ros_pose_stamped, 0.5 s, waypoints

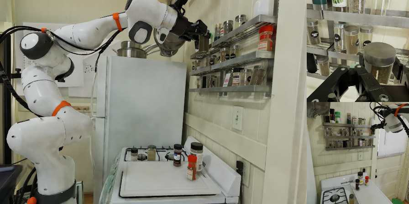R 554 -84 736, 98 -5 -18, -4 -100 4, 44. Camera 71 -607 484, 43 90 -7, 90 -43 6
pose: {position: {x: 0.5539, y: -0.0840, z: 0.7361}, orientation: {x: 0.769, y: -0.003, z: 0.639, w: 0.031}}
gripper: {position: 0.0441}

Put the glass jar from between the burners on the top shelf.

pose: {position: {x: 0.6315, y: -0.1514, z: 0.8652}, orientation: {x: 0.759, y: -0.109, z: 0.635, w: 0.094}}
gripper: {position: 0.0036}
